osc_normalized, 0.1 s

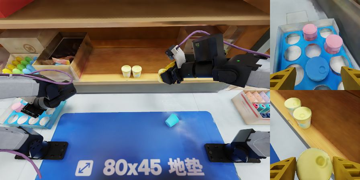R 283 -124 207, 52 64 -56, 78 -63 1, 47. L 177 469 101, 21 84 -50, 97 -24 0, 60. Camera -82 -3 555, 60 2 -80, 1 -100 -1

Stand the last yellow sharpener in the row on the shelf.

[0.010, 0.012, -0.001, -0.003, 0.003, 0.003, 0.93, 0.005, 0.007, -0.011, 0.000, 0.000, 0.000, -0.30]
